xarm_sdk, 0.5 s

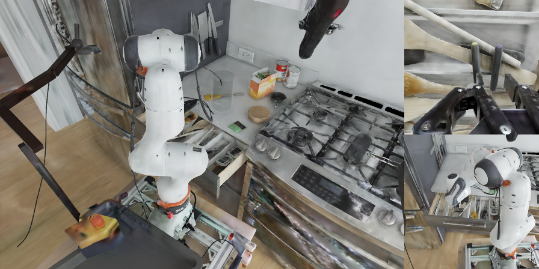R 372 309 -60, 1 0 -100, -99 13 -1, 33. Camera -374 -389 845, 60 41 -69, 56 -83 0
arm.set_servo_cartesian([372.5, 308.5, -60.5, -179.3, -0.1, -97.3])
arm.set_gripper_position(330)

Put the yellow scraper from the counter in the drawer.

arm.set_servo_cartesian([484.7, 313.0, 41.0, -183.9, -4.1, -81.4])
arm.set_gripper_position(333)
